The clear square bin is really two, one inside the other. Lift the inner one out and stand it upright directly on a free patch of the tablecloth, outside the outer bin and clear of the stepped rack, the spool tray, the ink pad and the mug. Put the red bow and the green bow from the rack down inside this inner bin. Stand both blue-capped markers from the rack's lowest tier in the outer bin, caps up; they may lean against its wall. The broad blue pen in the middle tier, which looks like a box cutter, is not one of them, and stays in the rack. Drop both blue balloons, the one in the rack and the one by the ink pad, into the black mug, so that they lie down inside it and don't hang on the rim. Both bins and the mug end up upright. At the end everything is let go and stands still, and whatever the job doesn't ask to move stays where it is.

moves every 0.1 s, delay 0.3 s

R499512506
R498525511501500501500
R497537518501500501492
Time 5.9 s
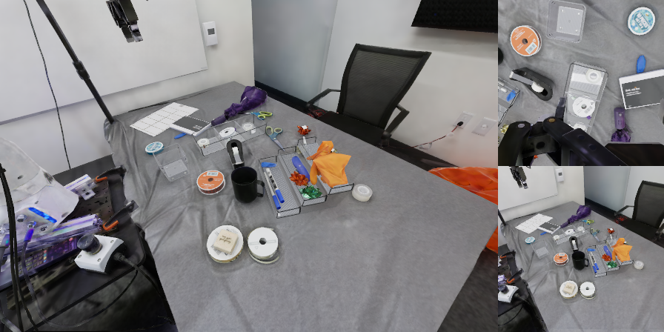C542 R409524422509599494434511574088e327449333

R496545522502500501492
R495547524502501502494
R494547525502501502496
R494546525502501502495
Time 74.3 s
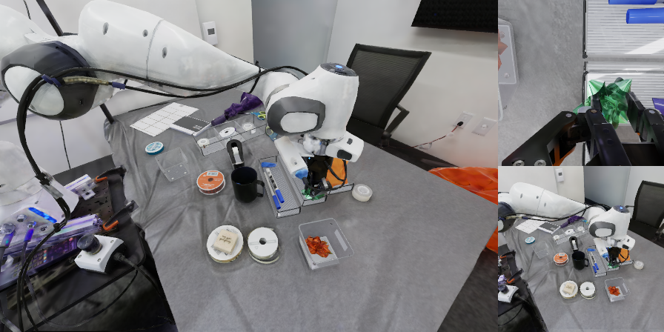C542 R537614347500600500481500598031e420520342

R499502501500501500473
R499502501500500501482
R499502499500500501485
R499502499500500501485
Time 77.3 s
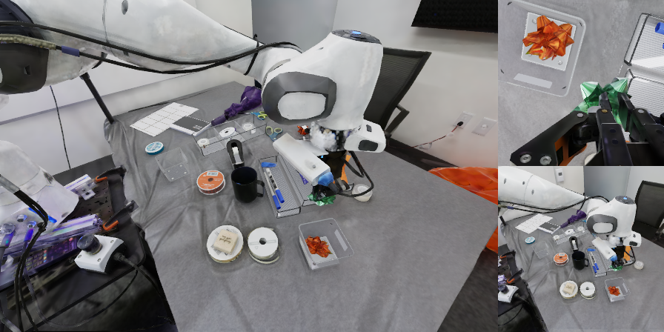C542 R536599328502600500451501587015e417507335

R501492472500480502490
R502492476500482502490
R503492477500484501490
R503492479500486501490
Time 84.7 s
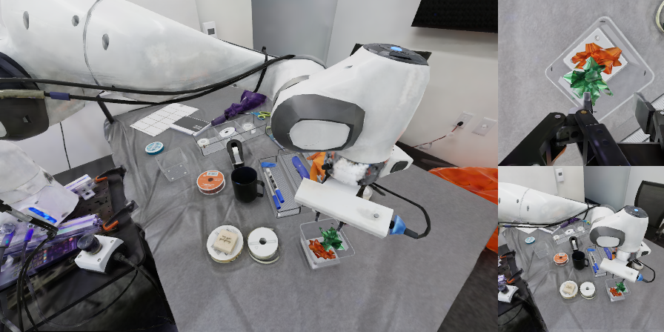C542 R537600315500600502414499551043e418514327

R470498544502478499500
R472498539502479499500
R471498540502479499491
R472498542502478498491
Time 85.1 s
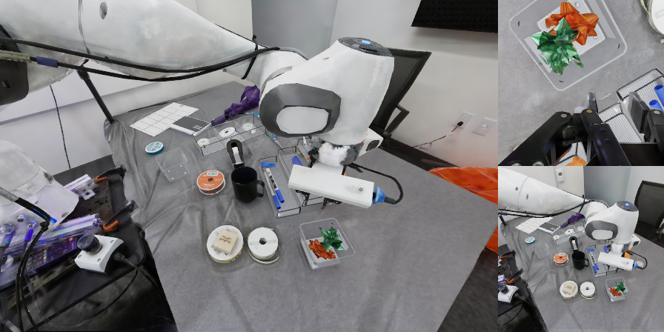C542 R531600328499600505406497535037e416503330

R474498538501480498494
R474498541501479498500
R473498543501478497500
R476498539502479497500
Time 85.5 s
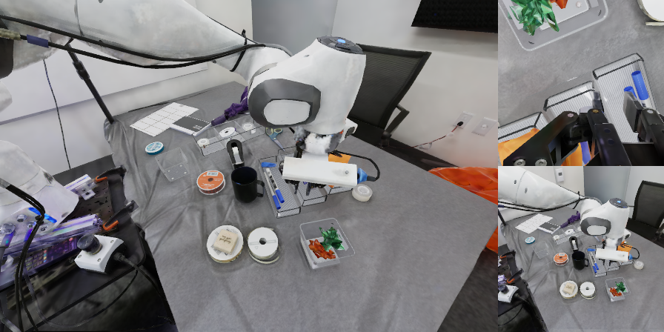C542 R526601339497600507402496518028e413497332

R475502540502479497492
R475505540502478497492
R476507538502480497493
R480516531501483497500
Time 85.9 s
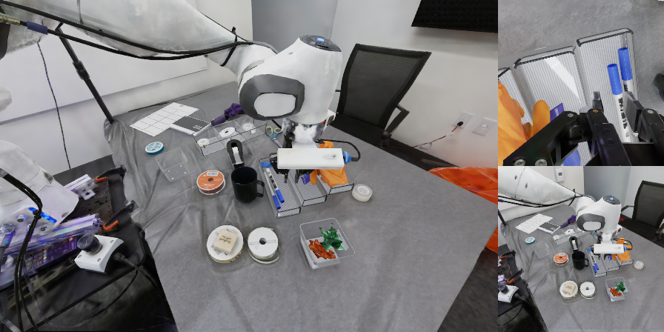C542 R520602351496600509400496500026e412493334

R485521522500487497500
R489524515500490497500
R492523512501492497500
R496520510501493497500
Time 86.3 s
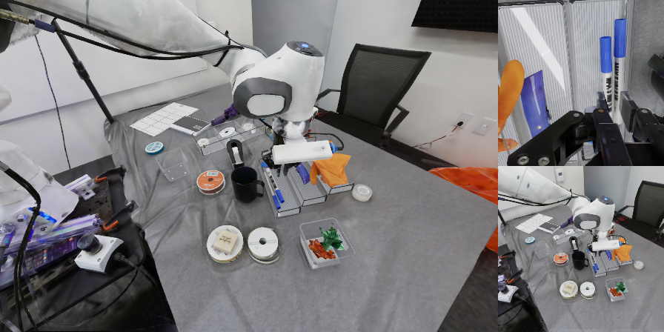C542 R515607360494599510401496486019e411492335

R498517508501494497500
R500514508501495496500
R501512508501496496500
R501511507500496496500
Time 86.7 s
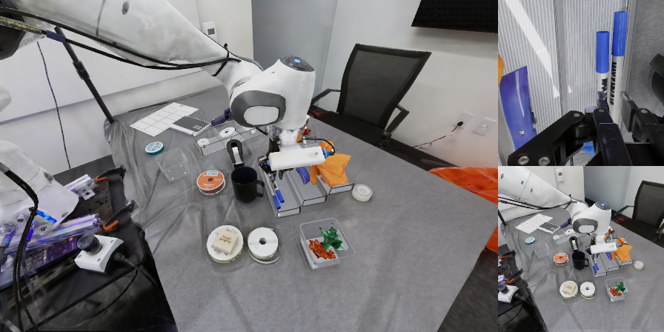C542 R513613361493599510402495482019e412493336

R500511507500496497500
R500510507500496497500
R501509507500496497500
R502506506500496497500
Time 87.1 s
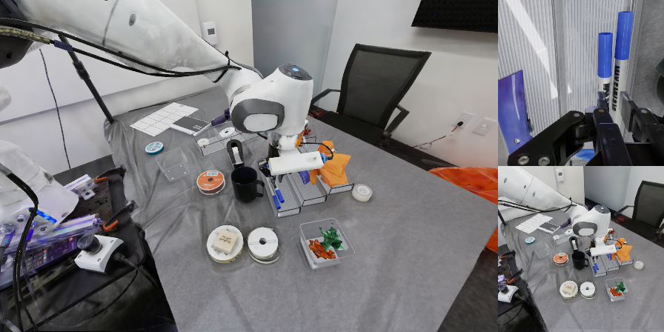C542 R513616361494599510402496482019e413495336

R502504506500496496500
R503502506501496496500
R503501506501496496500
R502501506501496497500
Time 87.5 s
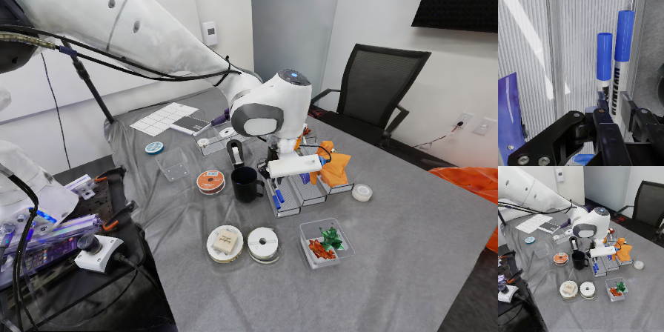C542 R512618362493599510402495481019e413496336

R502501506500496497500
R500501505500497498500
R499501505
R498500503
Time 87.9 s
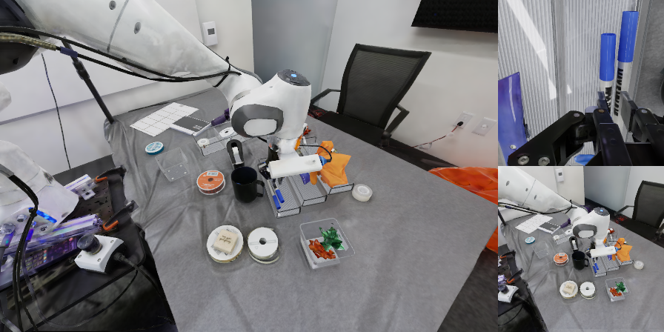C542 R513619362495599510402497480019e413496336

hold
R499498499
R499498499
R499498499
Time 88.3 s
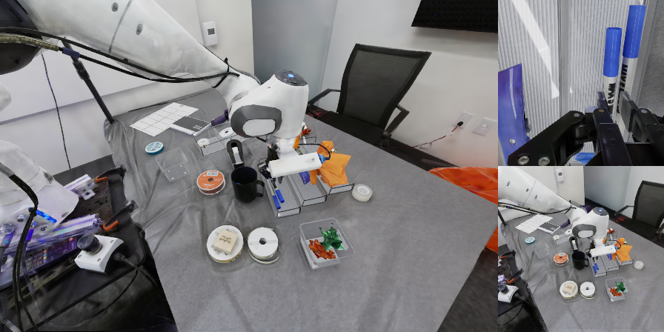C542 R513619363496599510402498478019e413496336

R499498499
R499498499
R499498499
R499498499
R499498499
R499498499
R499499499
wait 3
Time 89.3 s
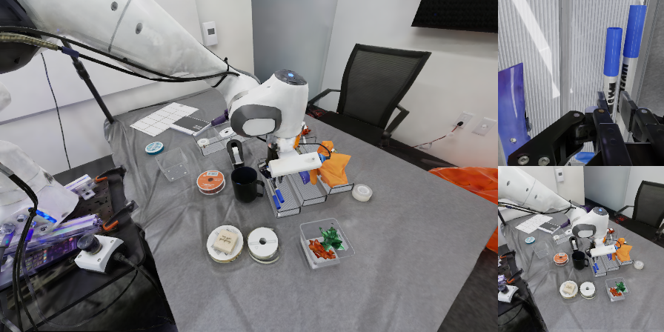C542 R513619363496599510402498478019e413496336

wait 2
R499505500
R500510499
R500509499
R502512499
R503514499
R504515500
R506516500
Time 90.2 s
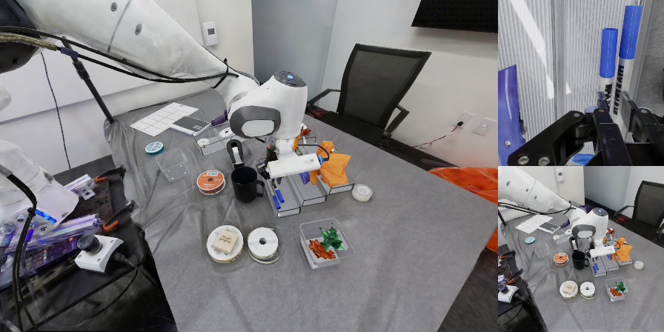C542 R512620363495599510402497478019e413496336

R508517501501500497500
R512515501501500493500
R514514501502500490500
R511512500502500492500
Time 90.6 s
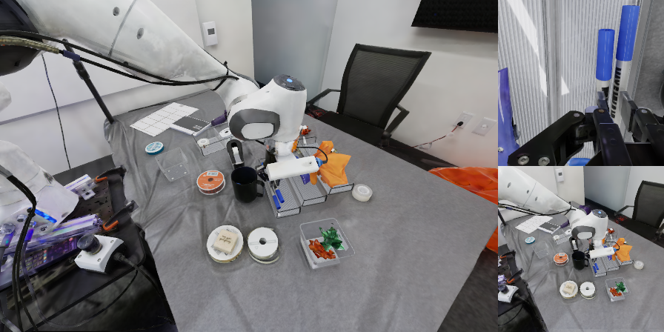C542 R511622363495599510402497478019e414496336

R507509500501500495500
R505506500
R504505501
R504505501
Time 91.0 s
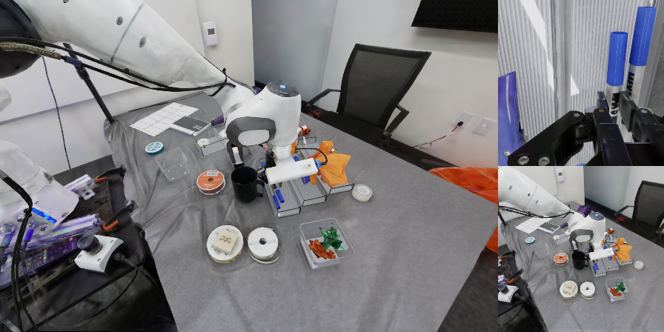C542 R514624363501599511402504479019e414497335

R504505501
R503504501
R503504500
R502504500
